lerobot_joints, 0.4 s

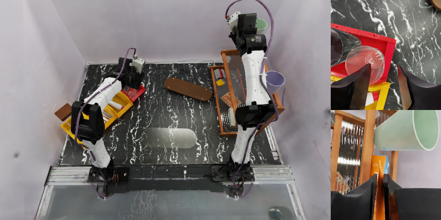R joints 3 117 144 -60 21 -33, 508 -358 367, 79 -33 -51, 8 -77 63, 11. L joints -14 106 85 -27 3 12, 467 182 144, 65 -23 -72, -43 -90 -10, 41. Camera -176 2 947, 50 2 -86, 0 -100 -2
{"right_j1.pos": 3.4, "right_j2.pos": 117.4, "right_j3.pos": 143.6, "right_j4.pos": -60.1, "right_j5.pos": 21.3, "right_j6.pos": -32.7, "right_grip.pos": 12, "left_j1.pos": -13.8, "left_j2.pos": 105.7, "left_j3.pos": 85.3, "left_j4.pos": -26.5, "left_j5.pos": 3.2, "left_j6.pos": 12.2, "left_grip.pos": 45}

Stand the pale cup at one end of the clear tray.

{"right_j1.pos": -0.1, "right_j2.pos": 120.2, "right_j3.pos": 147.7, "right_j4.pos": -59.7, "right_j5.pos": 25.7, "right_j6.pos": -33.5, "right_grip.pos": 0, "left_j1.pos": -13.1, "left_j2.pos": 105.6, "left_j3.pos": 85.1, "left_j4.pos": -24.4, "left_j5.pos": 2.9, "left_j6.pos": 12.7, "left_grip.pos": 44}
